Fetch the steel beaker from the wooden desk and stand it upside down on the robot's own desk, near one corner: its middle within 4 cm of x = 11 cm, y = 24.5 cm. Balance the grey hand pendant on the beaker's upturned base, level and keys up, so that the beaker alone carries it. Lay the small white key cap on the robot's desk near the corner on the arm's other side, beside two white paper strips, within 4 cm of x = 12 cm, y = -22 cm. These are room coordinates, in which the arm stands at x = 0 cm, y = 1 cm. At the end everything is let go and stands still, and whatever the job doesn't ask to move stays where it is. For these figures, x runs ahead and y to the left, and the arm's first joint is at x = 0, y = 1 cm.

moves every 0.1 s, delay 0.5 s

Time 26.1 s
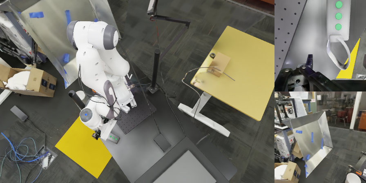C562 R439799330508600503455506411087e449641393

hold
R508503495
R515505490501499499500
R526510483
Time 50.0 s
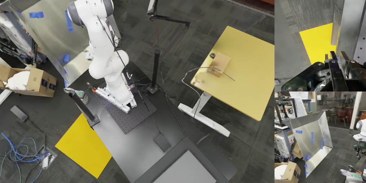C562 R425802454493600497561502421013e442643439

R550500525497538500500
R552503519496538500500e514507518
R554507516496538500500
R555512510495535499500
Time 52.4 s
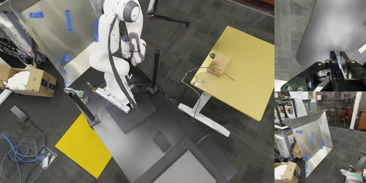C562 R475815473500600501455501411013e474652453

R501500503
R501499503
R501499503
R500499502
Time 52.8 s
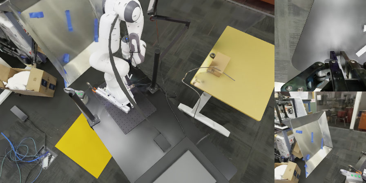C562 R476817471499600499455499411013e475653454

hold
hold
hold
hold
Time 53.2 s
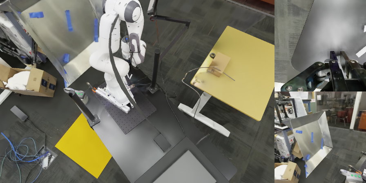C562 R476817471500600500455499411013e475653454

R499499500500500500519
R499499500500500500519
R500499500500500500517
R500498500500501500508
R500493500501501501500
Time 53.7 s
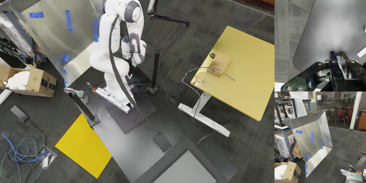C562 R476817471500600500455500411013e475653454

R498487501e486494496
R496474503502501504500
R495462505503500505500
R494455507504500505500
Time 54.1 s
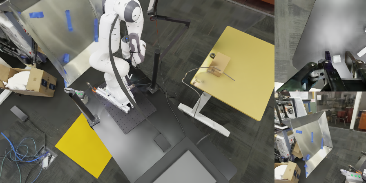C562 R476817471500600500456500410032e474653454

R494453507504500505500
R495460506504500504500
R497467504503501503500
R499479502502501502500
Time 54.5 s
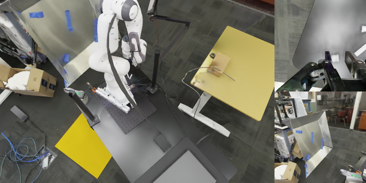C562 R476813471497600500455498411031e469652454

R500487501
R501492500
R501494499
R502495499
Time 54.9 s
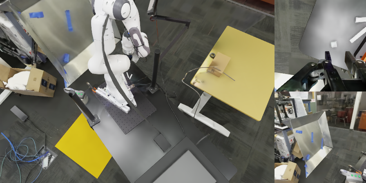C562 R474801473493600503455500411031e462647449

R501495499
R501495500
R501496501
R501498501
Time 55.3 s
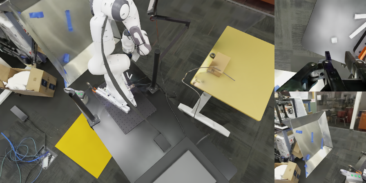C562 R474799473493600504455500411031e461646447

hold
hold
hold
hold
